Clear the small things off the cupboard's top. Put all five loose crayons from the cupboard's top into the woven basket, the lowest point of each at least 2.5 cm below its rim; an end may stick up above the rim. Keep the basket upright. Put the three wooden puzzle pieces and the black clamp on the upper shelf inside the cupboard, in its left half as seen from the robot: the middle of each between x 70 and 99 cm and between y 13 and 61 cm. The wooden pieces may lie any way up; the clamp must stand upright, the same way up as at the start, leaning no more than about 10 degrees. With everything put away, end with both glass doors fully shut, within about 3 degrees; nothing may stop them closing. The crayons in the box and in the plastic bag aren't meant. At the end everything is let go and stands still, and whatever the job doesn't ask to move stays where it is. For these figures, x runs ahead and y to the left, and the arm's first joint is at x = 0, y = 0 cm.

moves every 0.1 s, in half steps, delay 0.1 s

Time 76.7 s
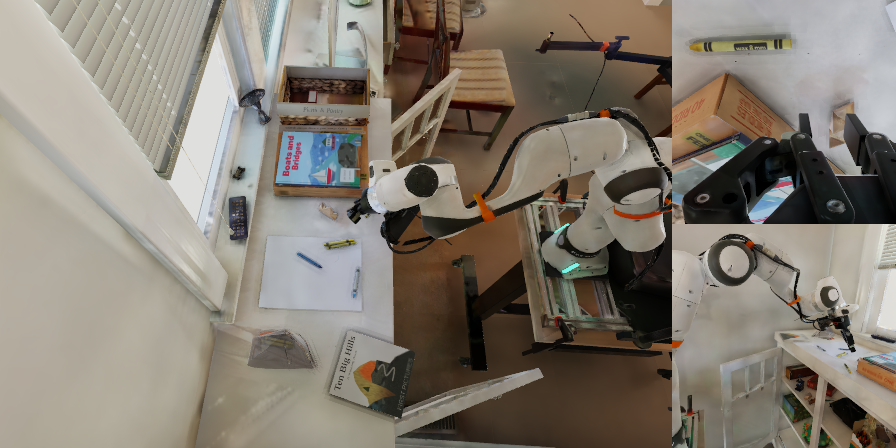C563 R510742388462587532439503420040e653666377

R439510511509494517511
R453506506506496513500
R466502504506496510500
R474498501504496509500
R481498501503498506500
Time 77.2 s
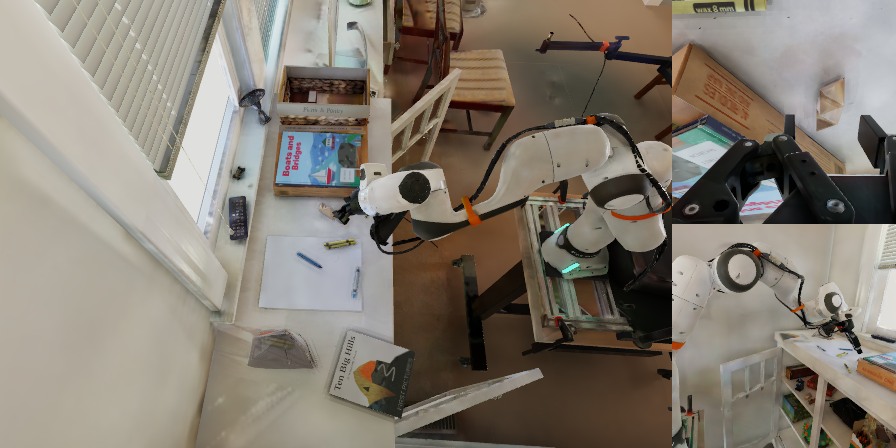C563 R503744389456583534441502419051e649670376

R487498502502498505500
R489498503
R490500501
R492500502
R493502501
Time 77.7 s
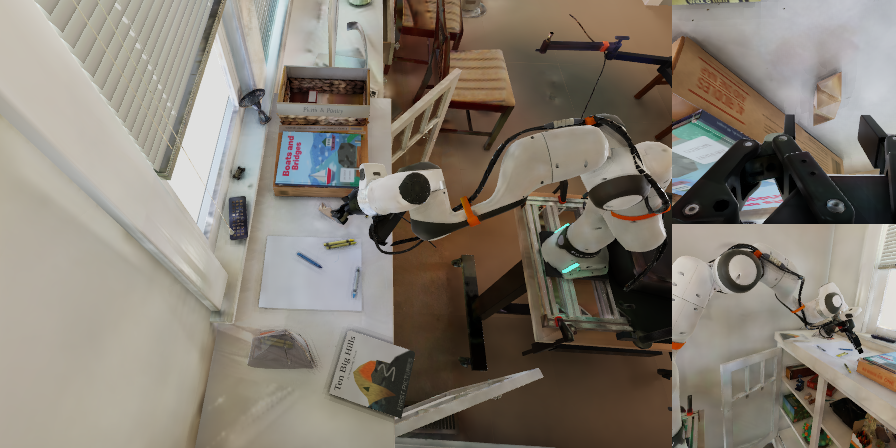C563 R502744389454582534441501419051e649670376

R496502500
hold
hold
hold
hold
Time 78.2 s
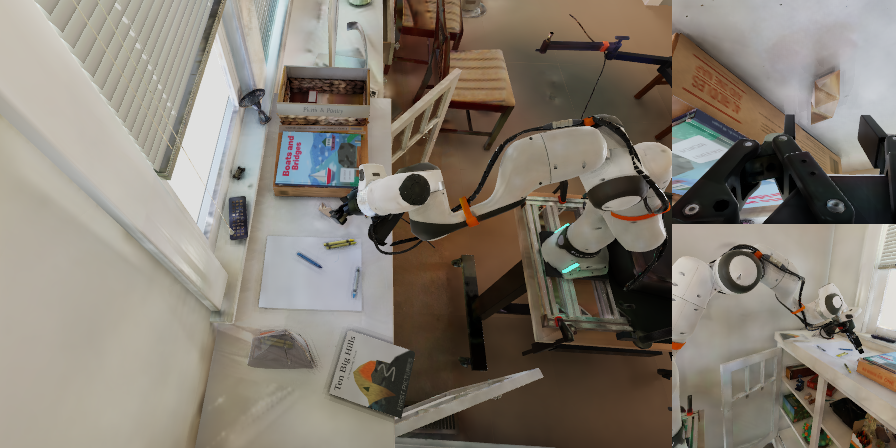C563 R501744389454582534442501419051e648671376

R495506504
R488514505500498500500
R477528508500496500500
R469540510500494500500
R465544513500494500500
R466544515
R468538516
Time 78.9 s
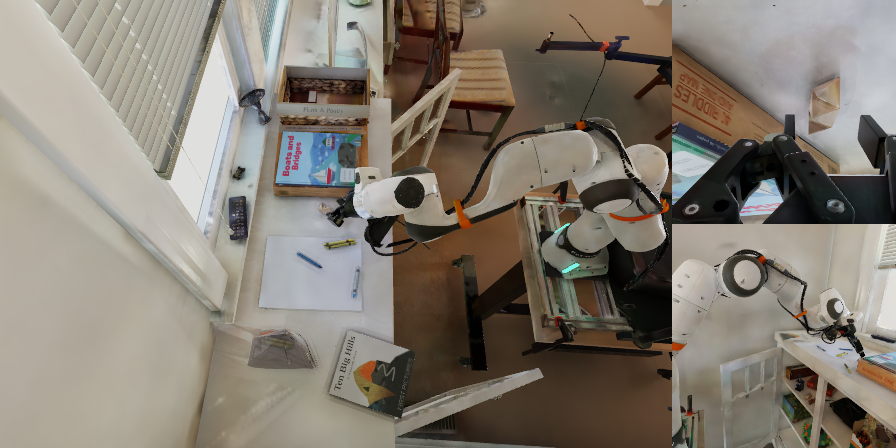C563 R498750390453581534442501418051e645674376

R472534516
R476526514
R480520511
R483514509
R487510506
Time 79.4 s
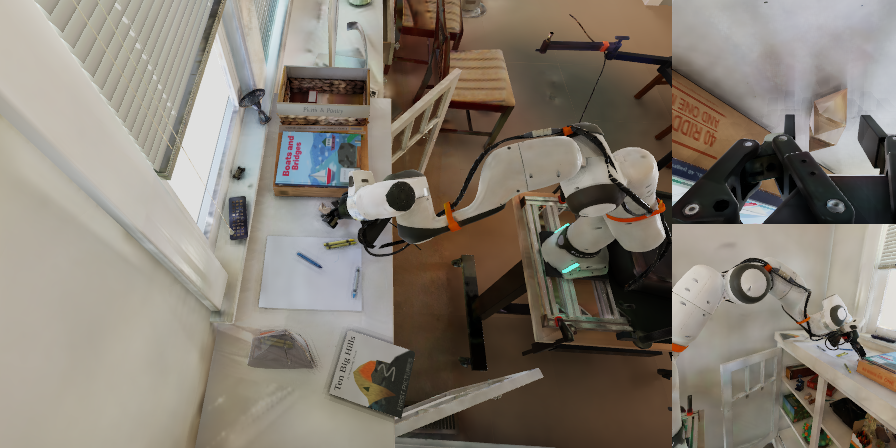C563 R494755392452581534442501418051e641678376

R490506506
R493502505
R495502504
R498500503
R498502503498496496500
